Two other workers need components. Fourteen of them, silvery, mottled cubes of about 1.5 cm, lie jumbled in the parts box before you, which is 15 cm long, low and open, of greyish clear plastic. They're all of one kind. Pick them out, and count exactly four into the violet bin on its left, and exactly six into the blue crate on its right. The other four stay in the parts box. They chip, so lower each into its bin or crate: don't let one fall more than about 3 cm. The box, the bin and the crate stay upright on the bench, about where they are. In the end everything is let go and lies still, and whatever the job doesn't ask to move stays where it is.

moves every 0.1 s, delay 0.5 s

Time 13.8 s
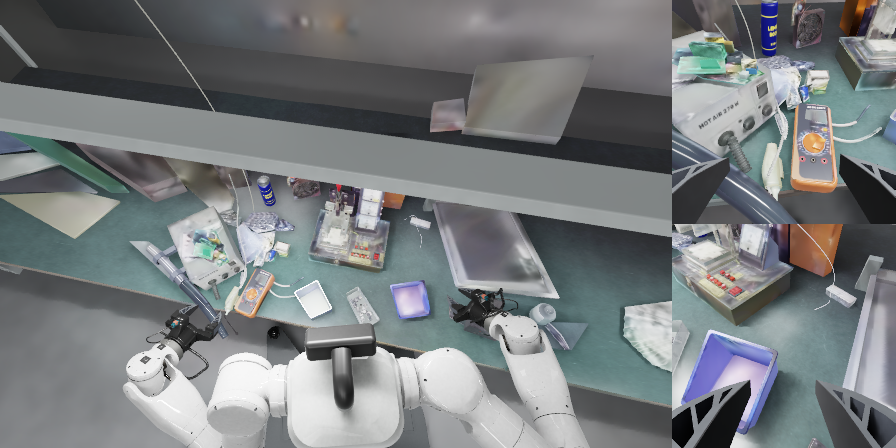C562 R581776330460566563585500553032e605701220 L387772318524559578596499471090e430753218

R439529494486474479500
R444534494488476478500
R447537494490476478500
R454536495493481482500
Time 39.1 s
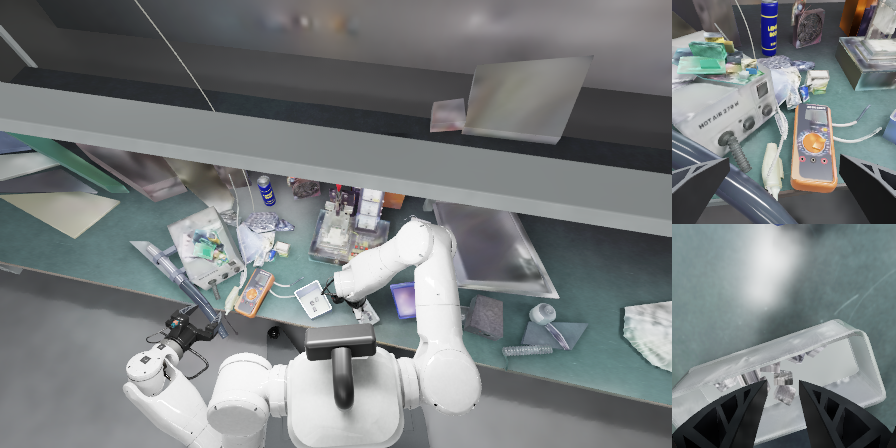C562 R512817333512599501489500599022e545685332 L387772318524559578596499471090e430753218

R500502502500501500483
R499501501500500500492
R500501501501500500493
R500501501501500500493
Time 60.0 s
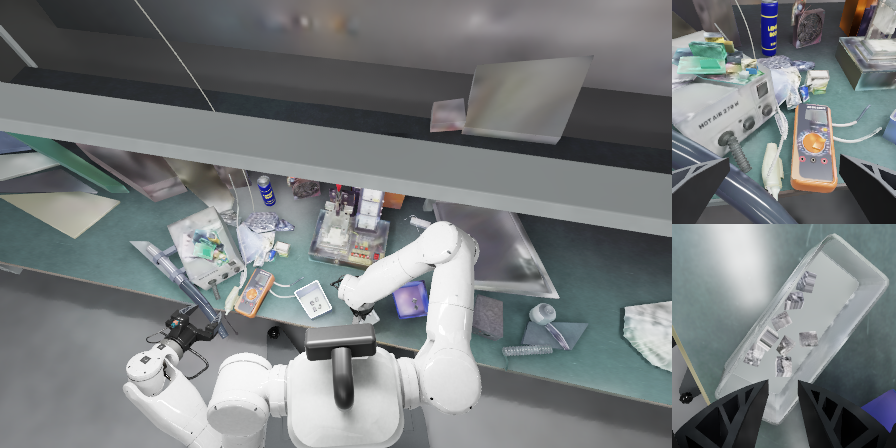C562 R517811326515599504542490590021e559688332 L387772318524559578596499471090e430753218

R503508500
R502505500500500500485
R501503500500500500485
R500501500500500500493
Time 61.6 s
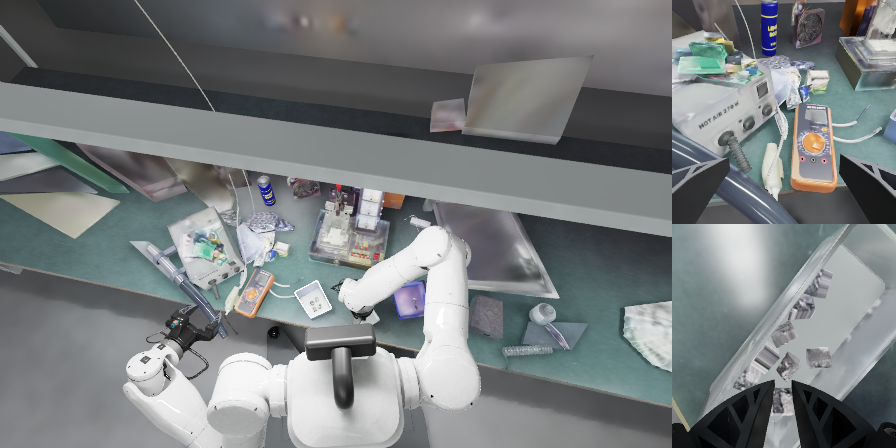C562 R518816326515599504542490590012e557692332 L387772318524559578596499471090e430753218

R501497499
hold
hold
R506496502
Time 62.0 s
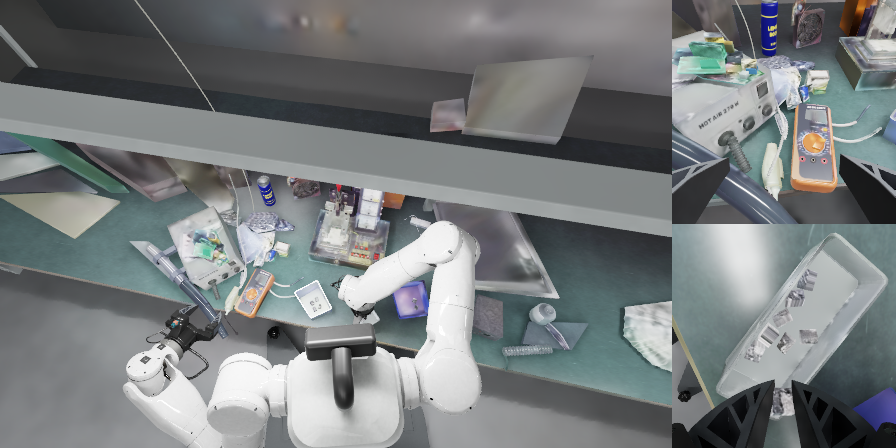C562 R519807324515599504542490590012e560685331 L387772318524559578596499471090e430753218

R511493504500498501490
R526486511499492502490
R539481514498488503490
R552481520497484505490
R558484521496480507490e545462467
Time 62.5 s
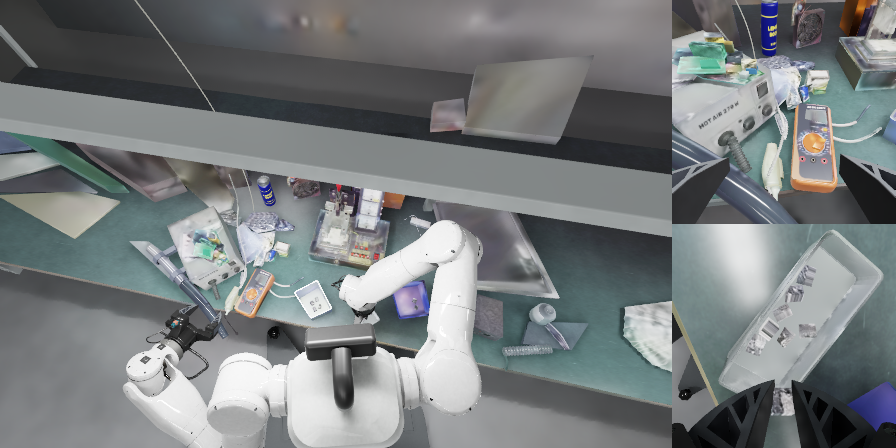C562 R519806324515599504542490590012e563683330 L387772318524559578596499471090e430753218

R563495522496480506490e531467471
R565503522496481503490
R550525515497490501490
R532541512499495500490
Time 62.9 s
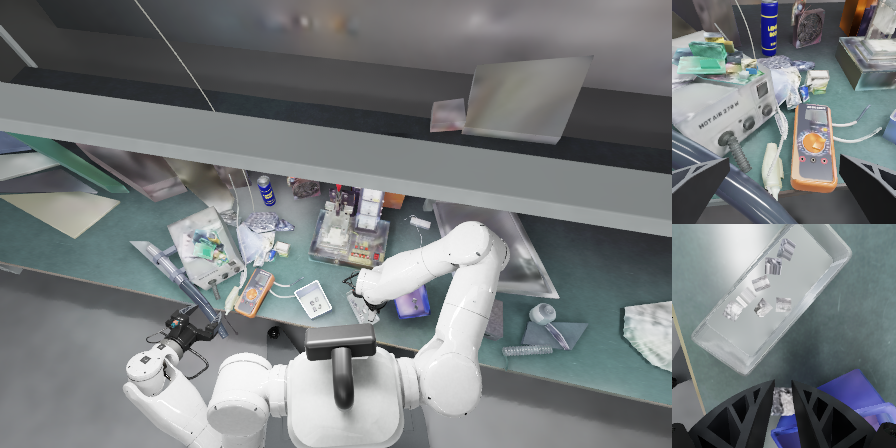C562 R532799330508600504525494597012e576676324 L387772318524559578596499471090e430753218

R517547503
R507543501e497537513
R500530500e499528508
R500519500
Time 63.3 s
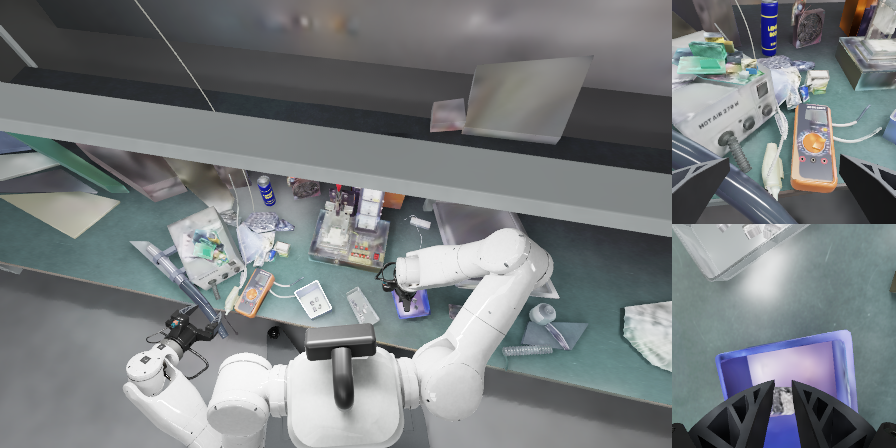C562 R553802338500600501500499600012e585670317 L387772318524559578596499471090e430753218

R500509502500500500514
R500504501500500500508
R500500501501500500505
hold
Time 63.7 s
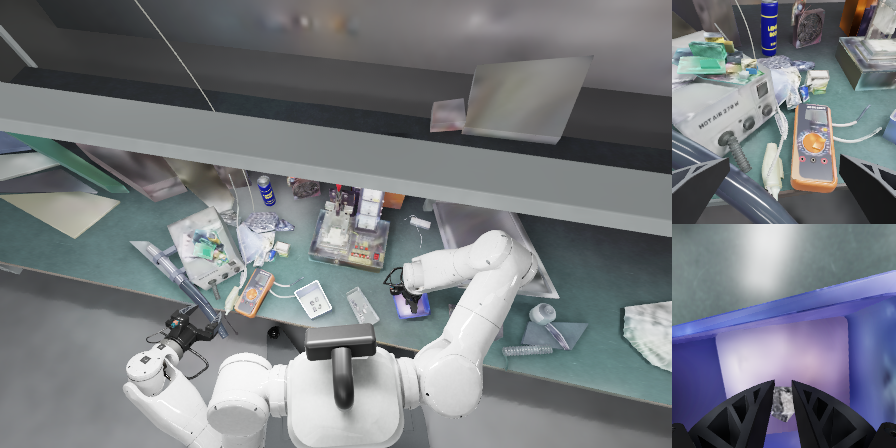C562 R558818338500600500498500600012e585680321 L387772318524559578596499471090e430753218

hold
hold
hold
R500494500500500500504
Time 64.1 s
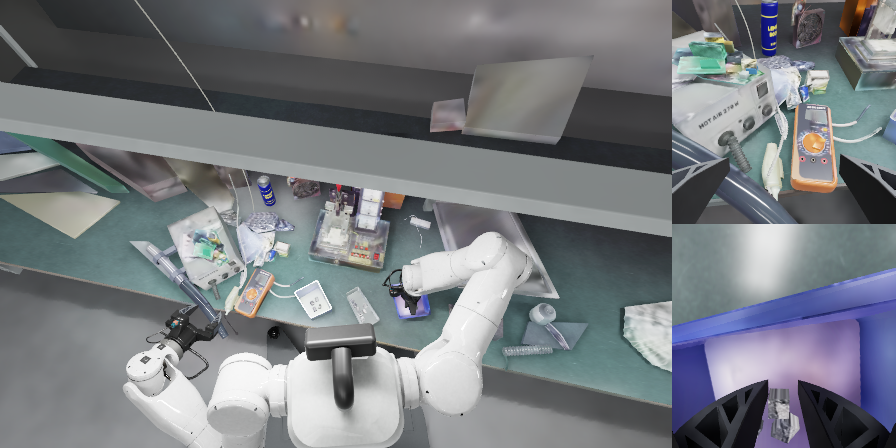C562 R558821338500600500498500600021e584684322 L387772318524559578596499471090e430753218

R500488500
R499471500
R499458499
R489454498500496501500
R480455495500493501500
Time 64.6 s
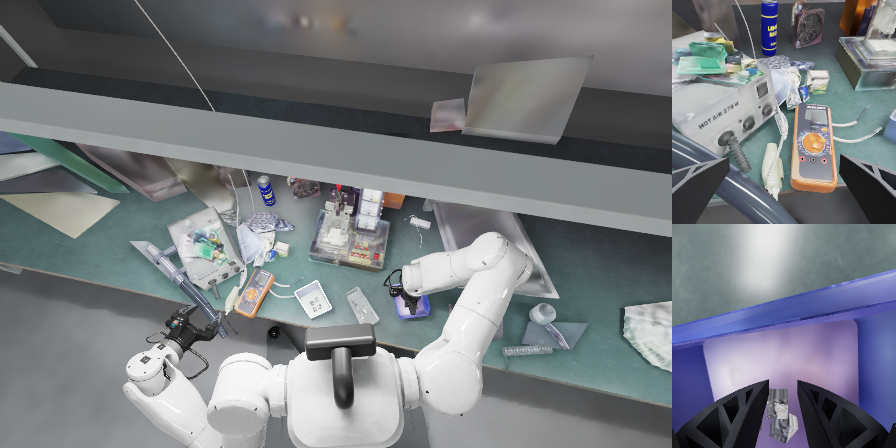C562 R558820338500600500498500600021e585682321 L387772318524559578596499471090e430753218

R464470491500487500500
R451485488500483500500
R441502483500480500500e469510521
R439512483500478500500e463519525
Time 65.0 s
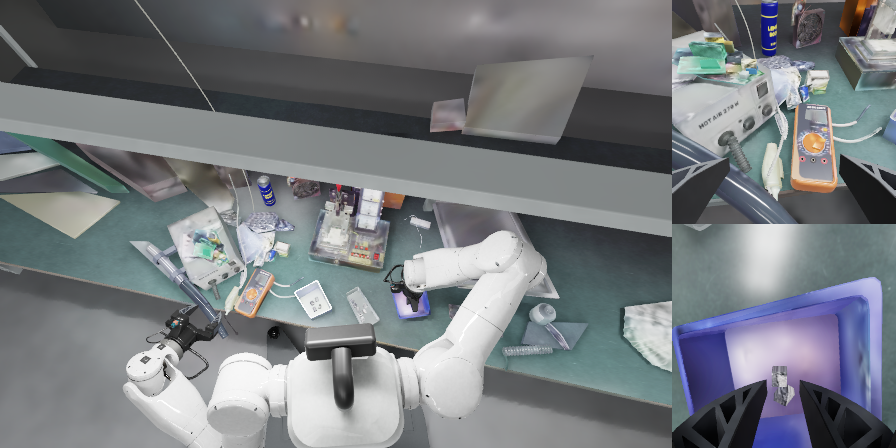C562 R556805338500600500496500600023e586673318 L387772318524559578596499471090e430753218

R445519483499481501500
R453520488500485501500
R469516492500491500500
R480510495500495500500
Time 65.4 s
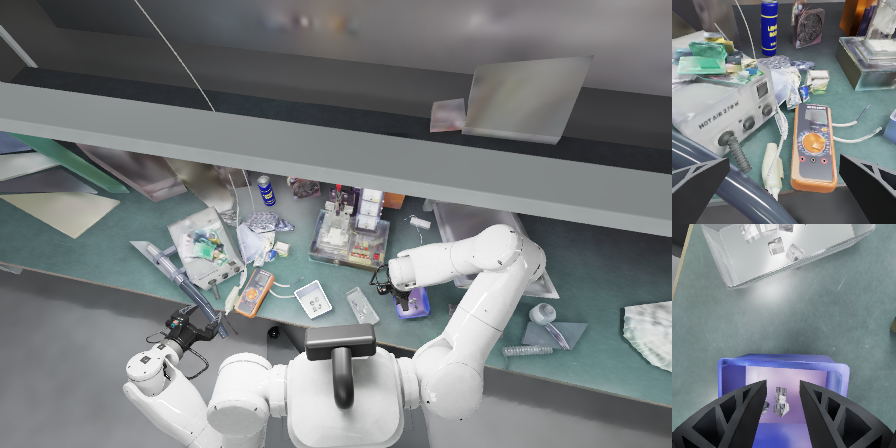C562 R539798335501600501475500597023e578668320 L387772318524559578596499471090e430753218

R491505499
R496502500
hold
hold
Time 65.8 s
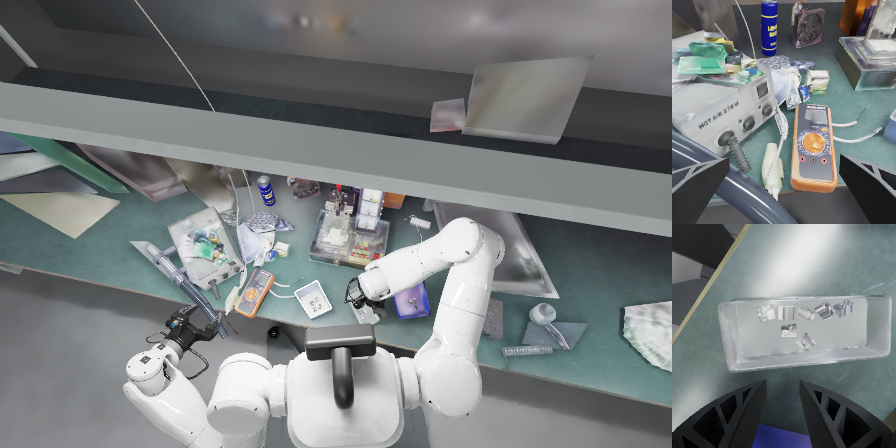C562 R520805329500600500455500589023e566675328 L387772318524559578596499471090e430753218

hold
hold
hold
hold
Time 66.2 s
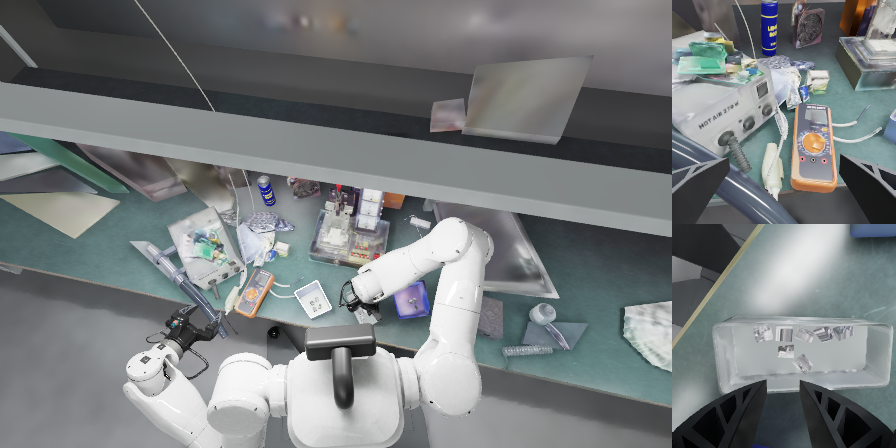C562 R518806329500600500453500588023e563678329 L387772318524559578596499471090e430753218

R498503499
R497506498
R494515497
R492523496
R495525496
R499524498
R500519500
R501515500
R501511500
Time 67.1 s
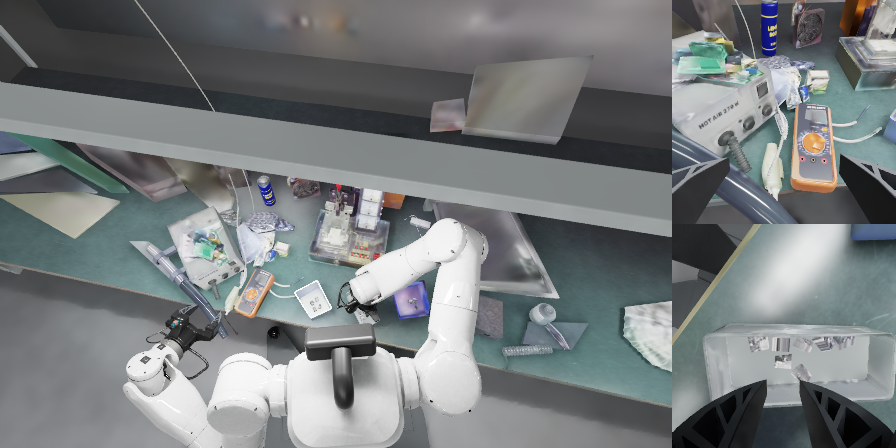C562 R516812328500600500454500589023e560682331 L387772318524559578596499471090e430753218

R502509500
R501505500500500500482
R501502500500500500482
R501501500500500500491
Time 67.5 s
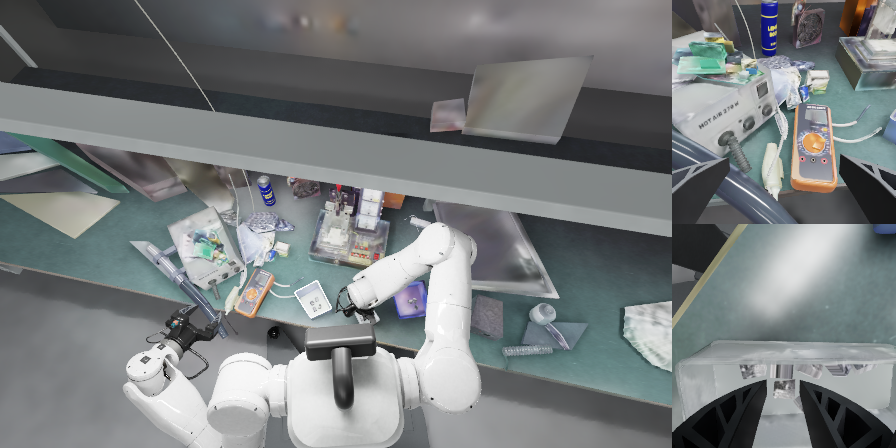C562 R515820328500600500454500589023e558689332 L387772318524559578596499471090e430753218

R501501500500500500493
R501501500500500500493
R501501500500500500493
R501496500
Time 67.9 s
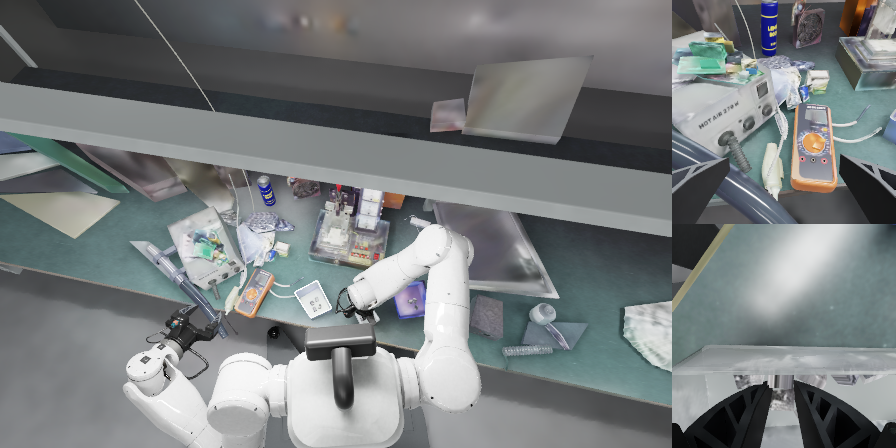C562 R515822328500600500454500589014e557691332 L387772318524559578596499471090e430753218

R501492500
R500485500
R500480499
R501472501
R504466502
R505473503
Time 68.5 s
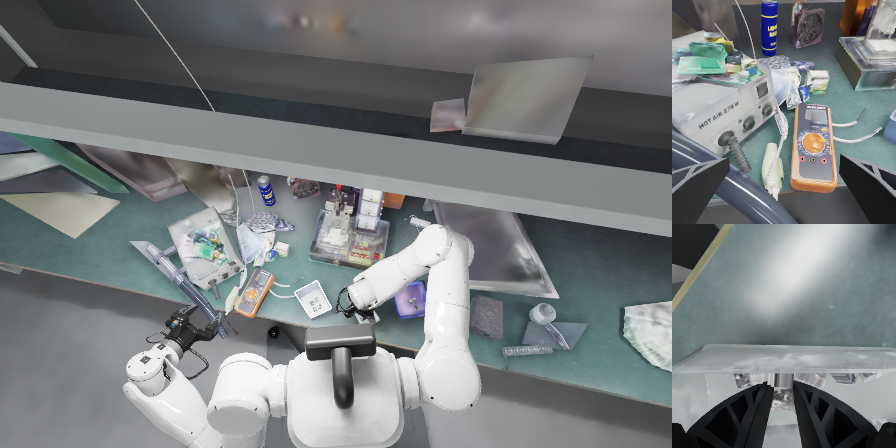C562 R516821328500600500454500589014e558689332 L387772318524559578596499471090e430753218

R505483503
R503492500
R501497500
hold
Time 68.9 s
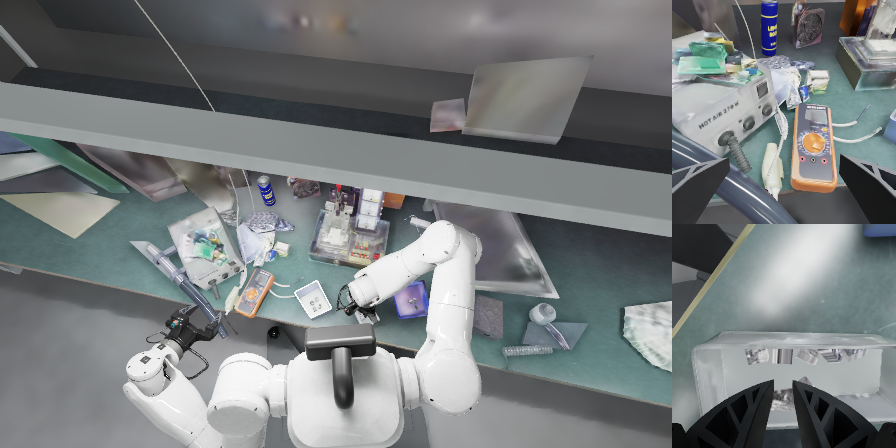C562 R517811329500600500454500589014e560683331 L387772318524559578596499471090e430753218

hold
hold
R506496500
R512493500
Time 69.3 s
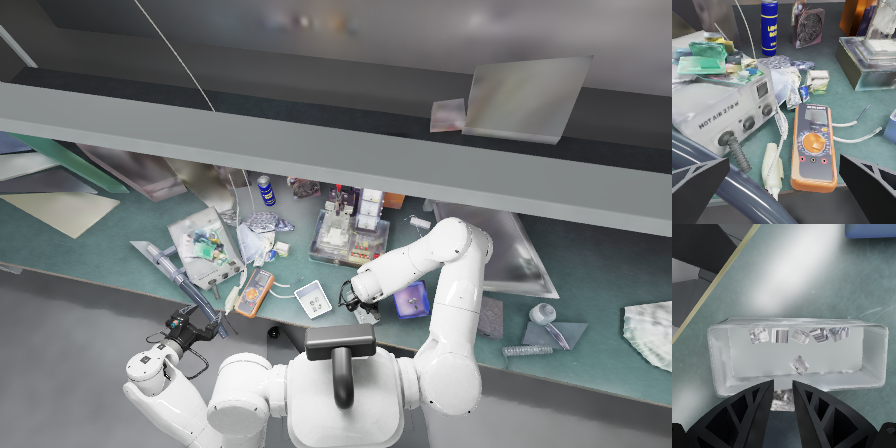C562 R518806330500600500454500589014e563677329 L387772318524559578596499471090e430753218

R528486502500497500490
R540481503500494500490
R554481505500493499490
R561483505500492499490
R562495504500493499490
R558505504500494500490e530496482
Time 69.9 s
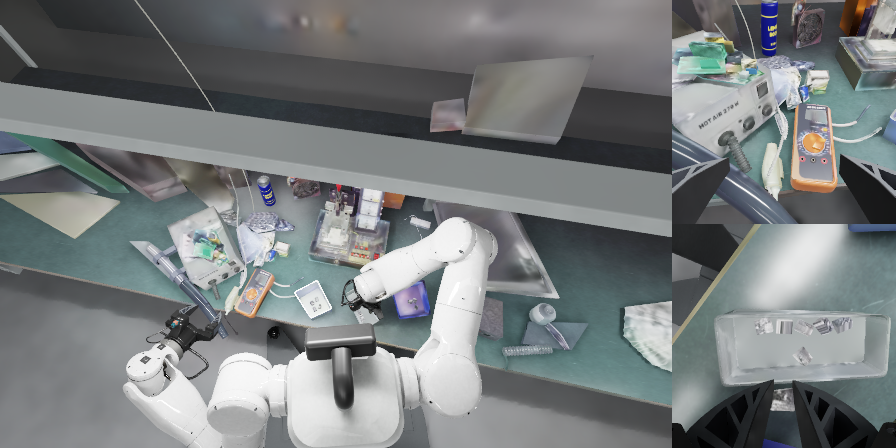C562 R523804330499600500451500587014e567673326 L387772318524559578596499471090e430753218

R543526502500496500490e521517497
R530542503
R515547499
R506543499
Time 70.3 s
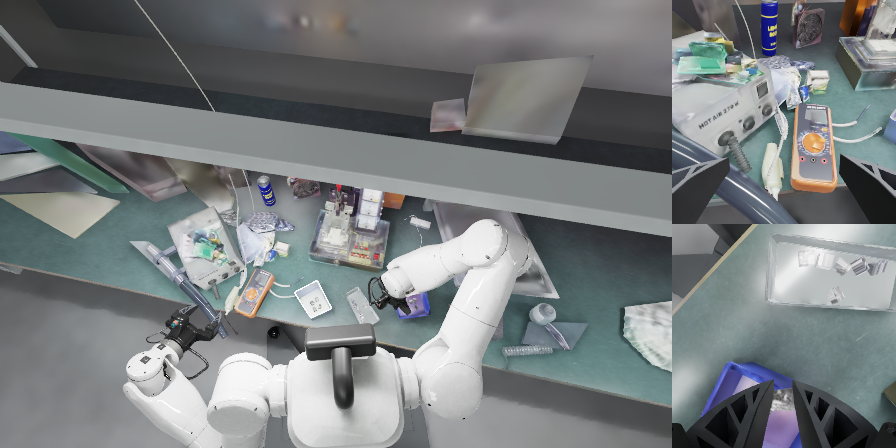C562 R545798331500600500441499580014e577665319 L387772318524559578596499471090e430753218

R500530500
R499519501
R499508502500499500514
R499503501500499500508
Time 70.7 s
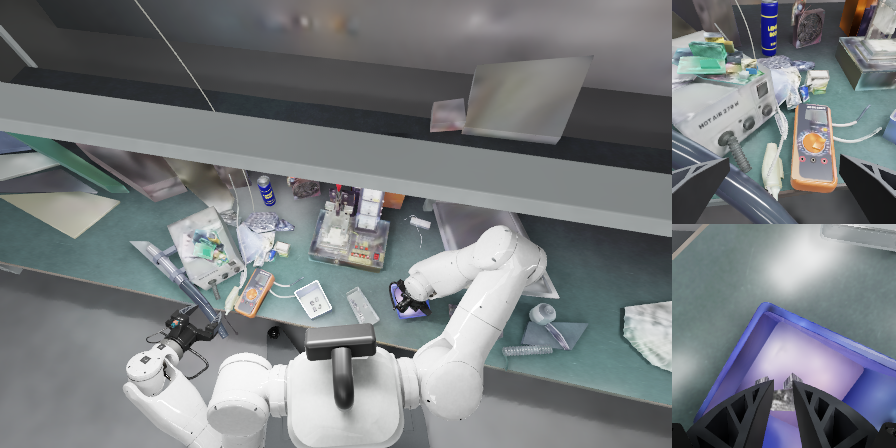C562 R558812331500600500438499578014e583671319 L387772318524559578596499471090e430753218

R499500502500500500505
hold
hold
hold
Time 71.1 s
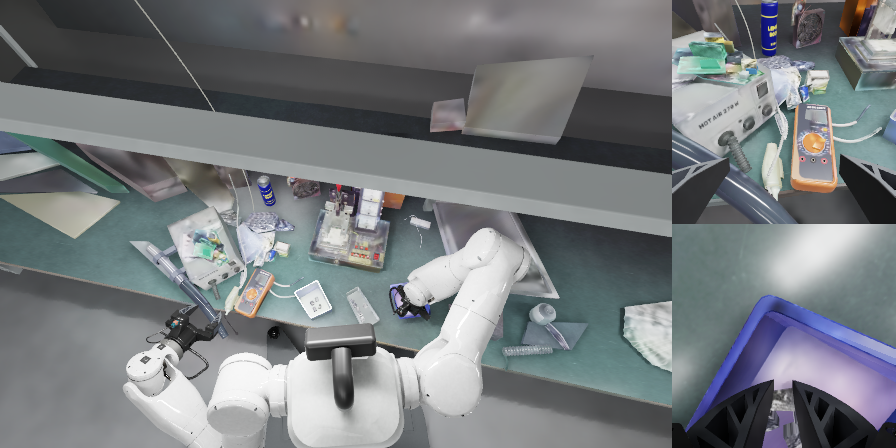C562 R559821331500600500438500578015e582680323 L387772318524559578596499471090e430753218

hold
hold
R500493500
R500487500
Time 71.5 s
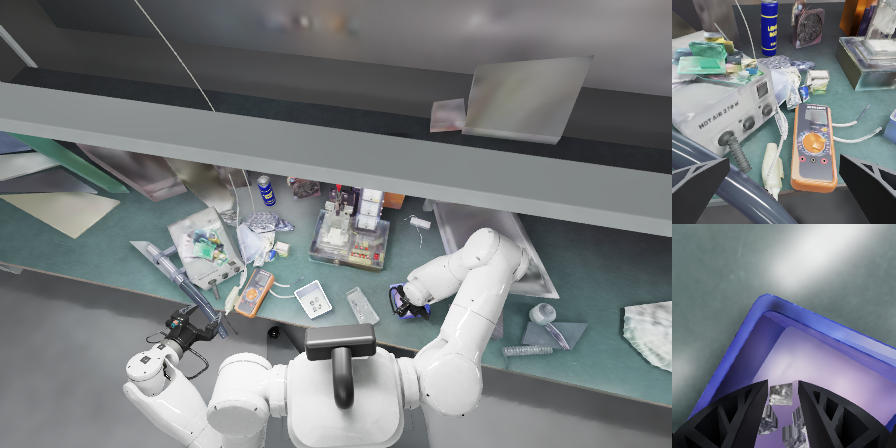C562 R558821331500600500438500578022e582679322 L387772318524559578596499471090e430753218

R500470499
R499456498
R486453500501498498500
R476456499502496496500
R456472500503493493500
R443487501504492491500e459504520
R433503498503490491500e446521528
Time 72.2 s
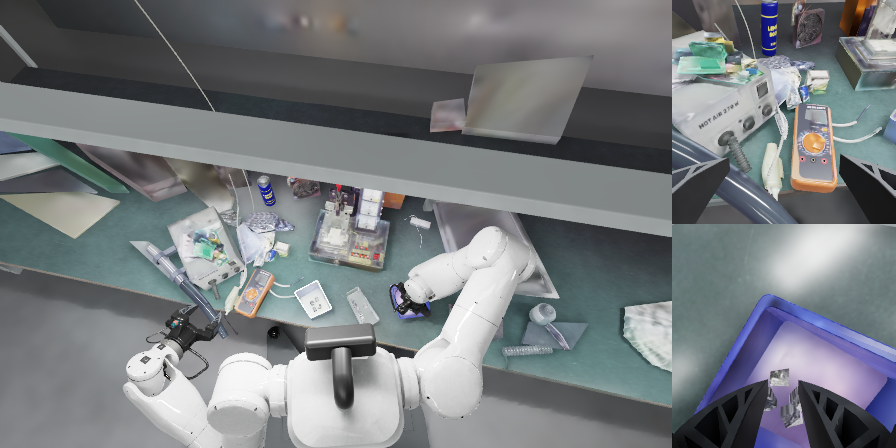C562 R558809332500600500438500578022e581672320 L387772318524559578596499471090e430753218

R432512498504491491500
R440518499504492492500
R447520499503493494500
R465516500502496496500
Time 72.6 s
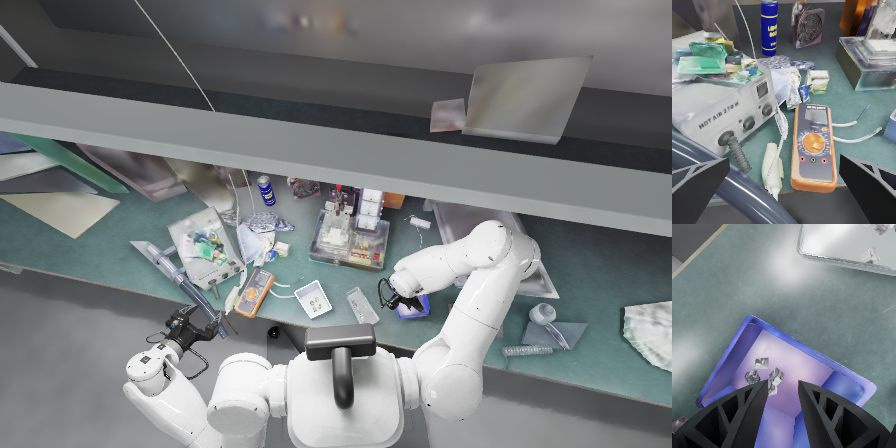C562 R544797333511599504433504574022e571665321 L387772318524559578596499471090e430753218

R477511500501497498500
R491505501
R497501500
hold
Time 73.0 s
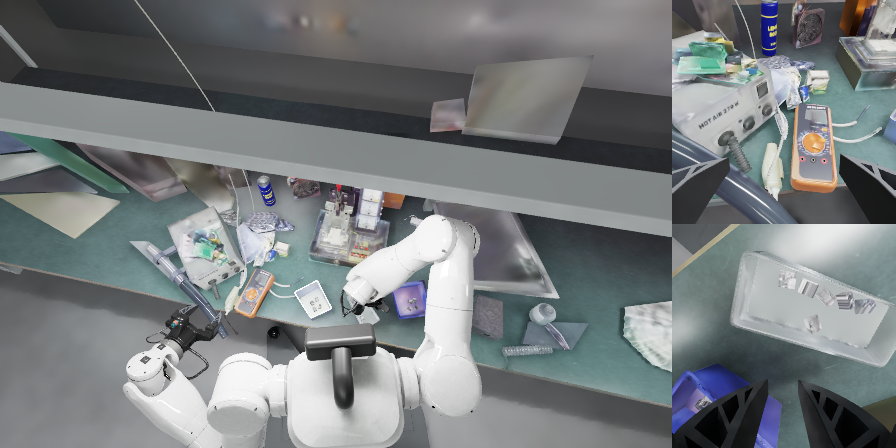C562 R521803334522597510427510567022e551674330 L387772318524559578596499471090e430753218

hold
R500504499
R500507498500498500500
R500517497500493500500
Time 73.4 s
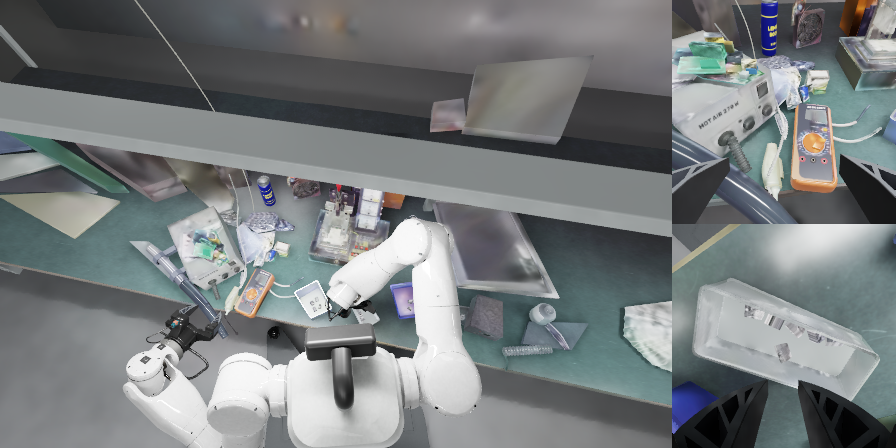C562 R515806334524596512425510565022e542678331 L387772318524559578596499471090e430753218

R501525497500489500500
R504527498500493500500
R506524501
R505518503
R504514503
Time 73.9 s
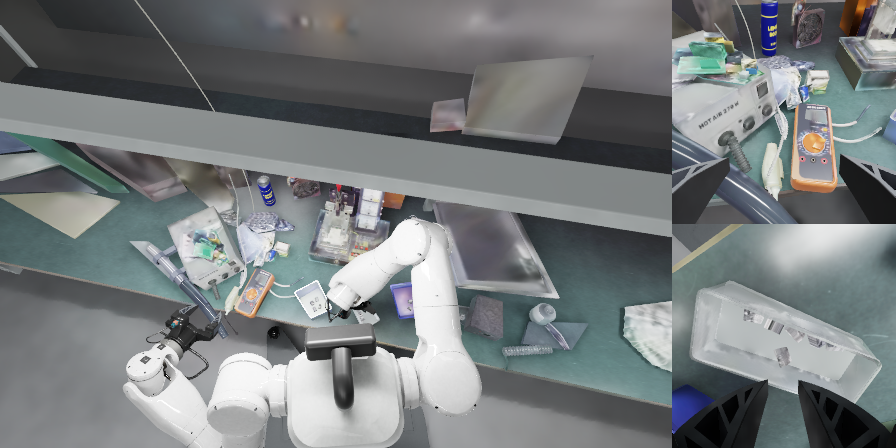C562 R514809334523597513422510562022e541681331 L387772318524559578596499471090e430753218

R503510502
R503509501
R502505501500499500484
R501503501500499500484
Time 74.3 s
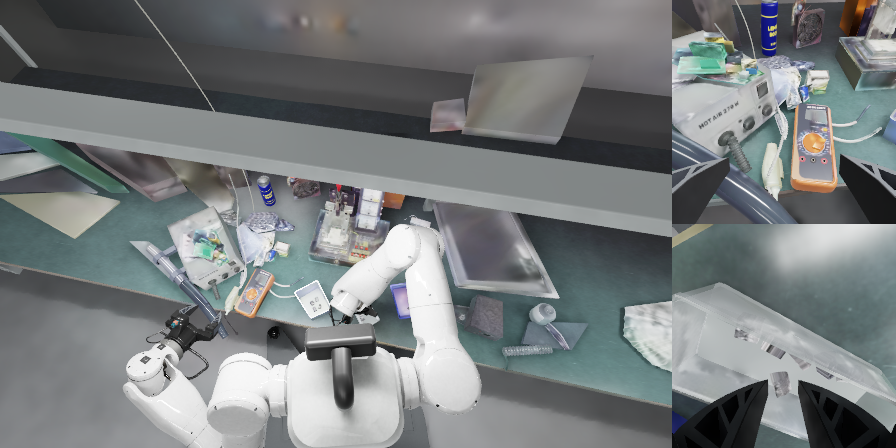C562 R516818333522597514419510557022e539687332 L387772318524559578596499471090e430753218

R501501501500500500493
R501501501500500500494
R501501501500500500494
R501501501500500500494
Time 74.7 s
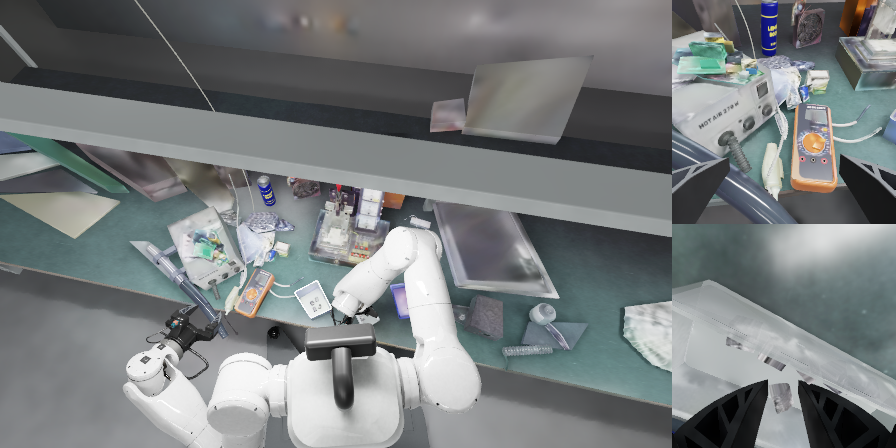C562 R516822334522597514419510557014e538690332 L387772318524559578596499471090e430753218

R500497500
R499492500
R497485498
R496481496
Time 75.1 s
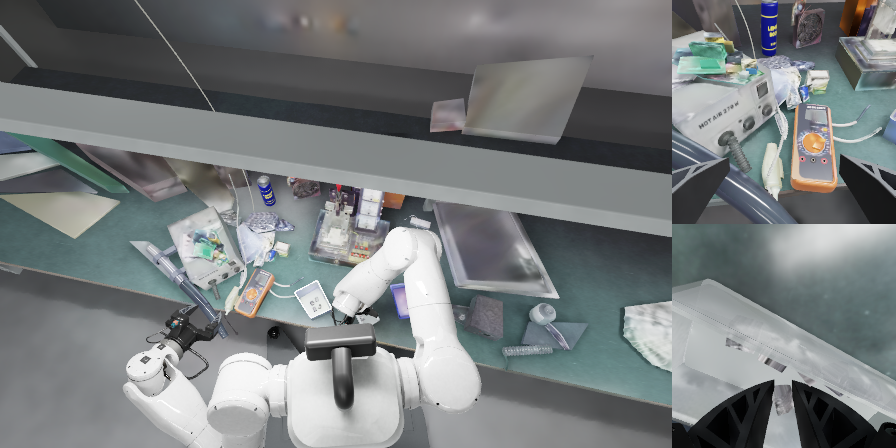C562 R516822334522597514418510557013e538689332 L387772318524559578596499471090e430753218

R495473497
R496467499
R497473502
R500483503
R501492501
R500497500
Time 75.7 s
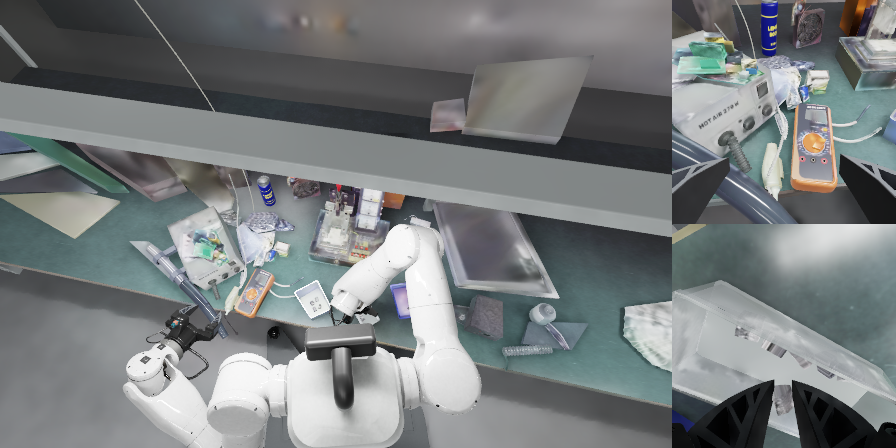C562 R515814333522597514418510557013e539684332 L387772318524559578596499471090e430753218

hold
hold
hold
R506496500
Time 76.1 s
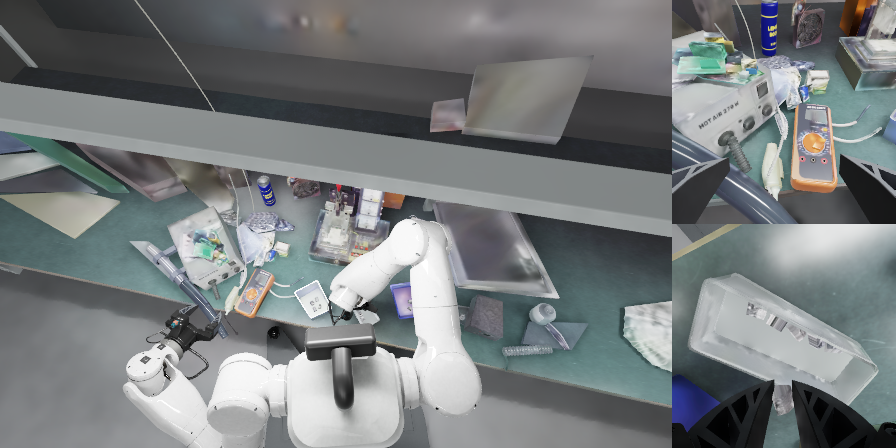C562 R515806334522597515418510557013e540677331 L387772318524559578596499471090e430753218

R511493501499501501490
R526487503498504504490
R538482505496507506490
R552481507495511508490
R559483509494513511490
R559496507494513510490
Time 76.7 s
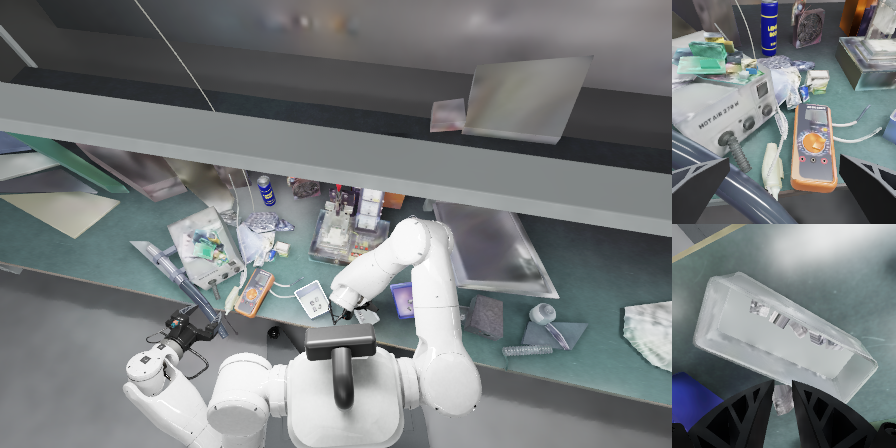C562 R516805334521597513419510557013e545674329 L387772318524559578596499471090e430753218

R554507507496512509490
R539528505498508506490e537522493
R528543505499506503490e520536505
R513547499499503501490
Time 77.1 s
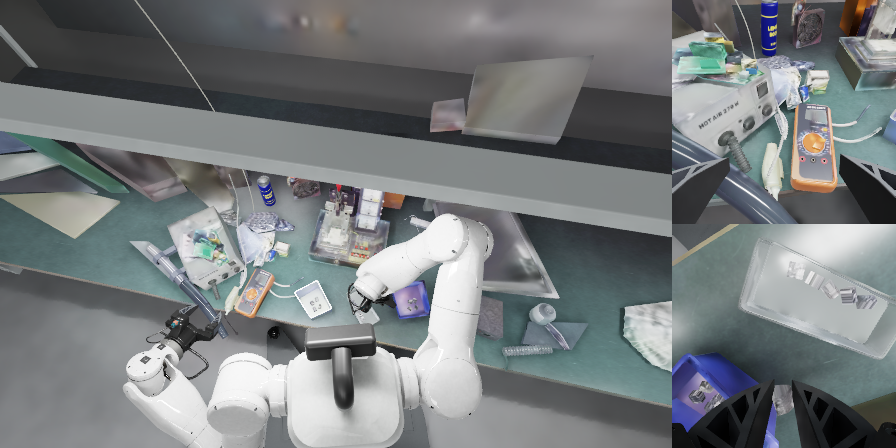C562 R534798336509599504425504566013e564668325 L387772318524559578596499471090e430753218

R506542501
R501529500
R501519501
R500509502500500500514
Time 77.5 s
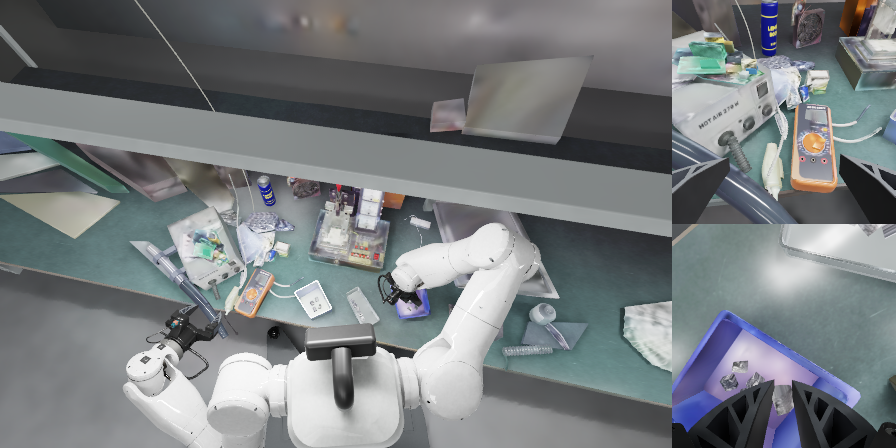C562 R550807337500600500433500574013e580671320 L387772318524559578596499471090e430753218

R500504501500500500508
R500500501500500500505
hold
hold
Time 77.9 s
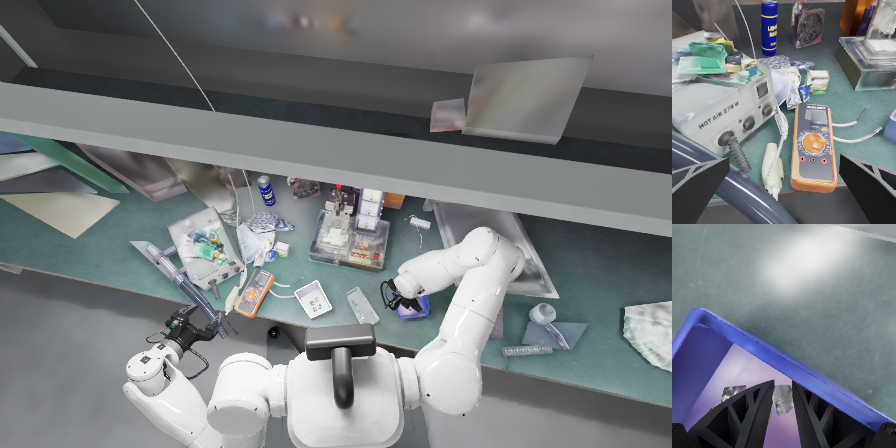C562 R552820337500600500434500575013e580682324 L387772318524559578596499471090e430753218

hold
hold
R500494501
R500487501
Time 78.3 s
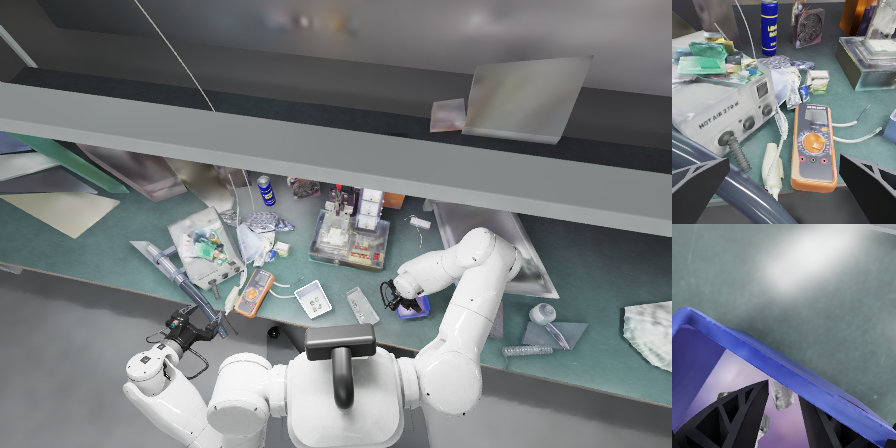C562 R552821337500600500434500575021e579683324 L387772318524559578596499471090e430753218

R499471499
R499458498
R488453501500499503500
R478455501499498505500
R460472503497497507500
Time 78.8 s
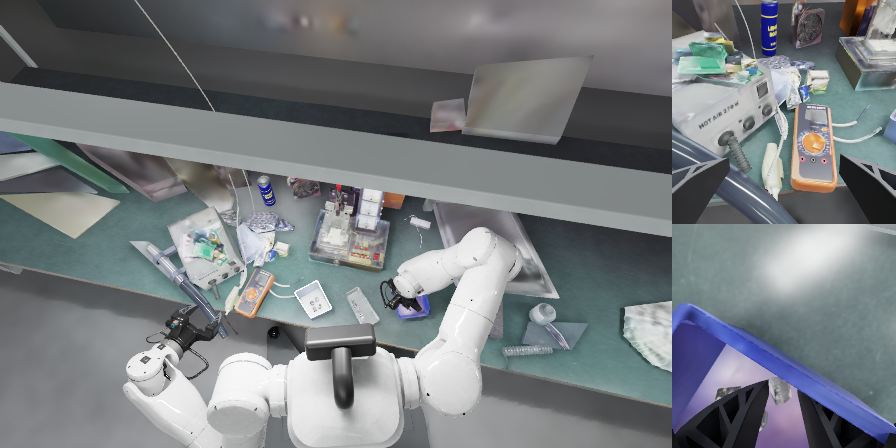C562 R551818338500600500434500575021e580679323 L387772318524559578596499471090e430753218

R446487506497495509500
R440503507496495510500e486520516
R439513506495495511500e483530519
R445520505496496510500
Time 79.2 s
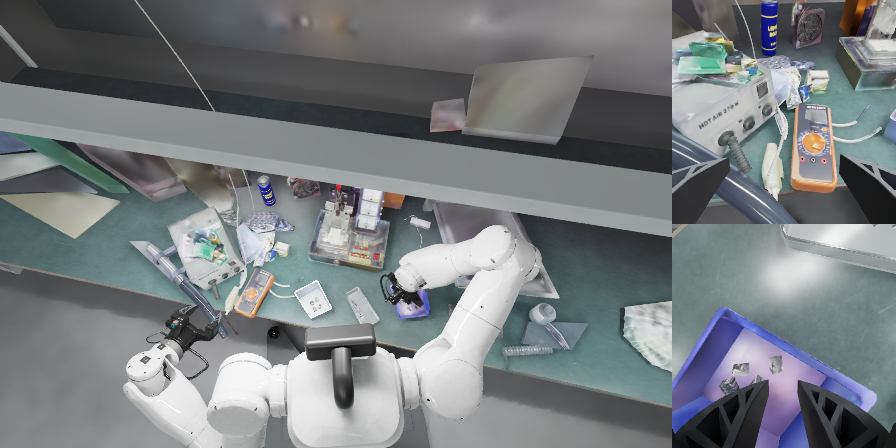C562 R547801338497600499433499574021e581670320 L387772318524559578596499471090e430753218

R453523506497497507500
R469518503498498504500
R480512502
R491505501
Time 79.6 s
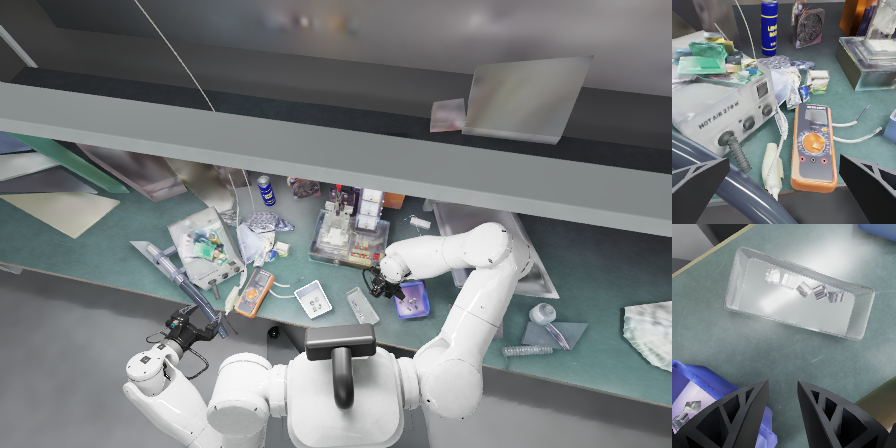C562 R524800341483598492429493570021e577673322 L387772318524559578596499471090e430753218

R497502500
hold
hold
R498504499
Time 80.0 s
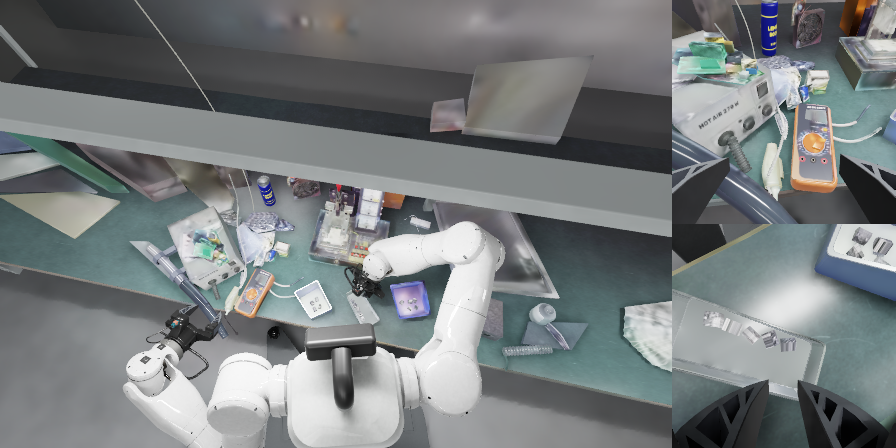C562 R511807343477597489427490568021e570681328 L387772318524559578596499471090e430753218

R497508497
R494518494
R492526493
R493526494
R494521496
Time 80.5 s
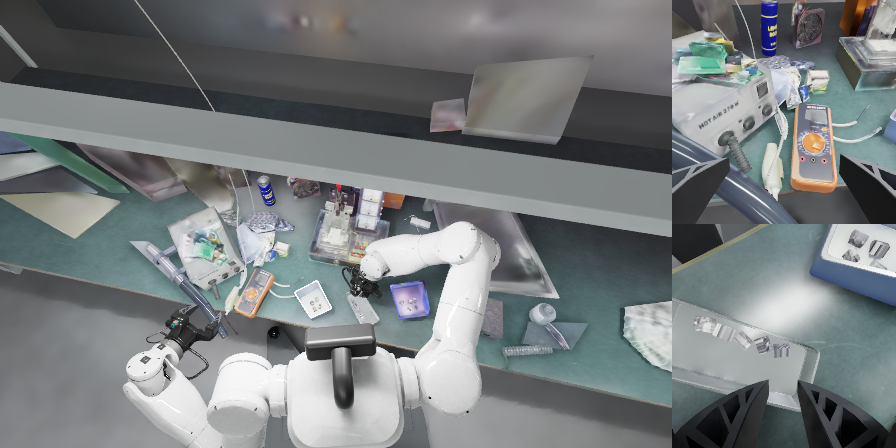C562 R510808343477597489427490568021e568683329 L387772318524559578596499471090e430753218

R495516498
R496513497
R495508496
R494504494
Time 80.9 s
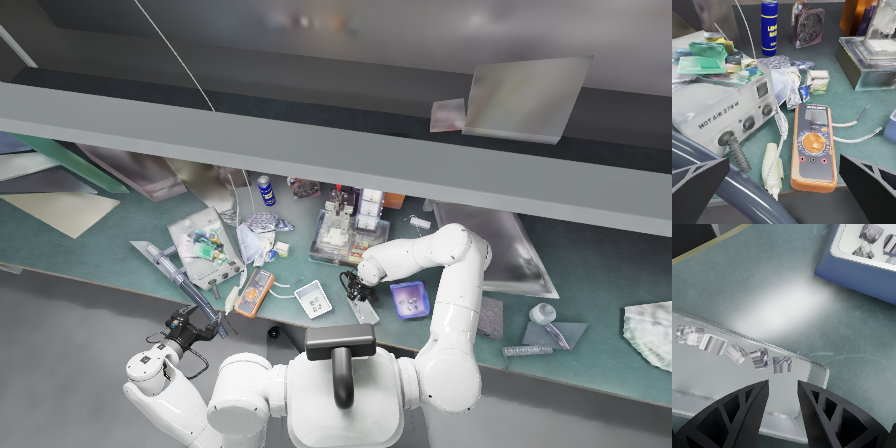C562 R507816341477597489427490568021e565689330 L387772318524559578596499471090e430753218

R496501496500500501485
R498501497499500501485
R500501498499500500492
R500500499500500500493
